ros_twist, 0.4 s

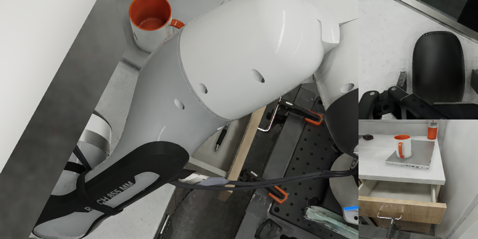R 539 331 194, -12 22 -97, 87 50 1, 83. Camera 294 311 1058, 13 -27 -95, -90 -43 0

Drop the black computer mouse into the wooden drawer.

twist: {linear: {x: -0.001, y: -0.001, z: 0.000}, angular: {x: 0.00, y: 0.00, z: 0.00}}
gripper: {position: 0.083}
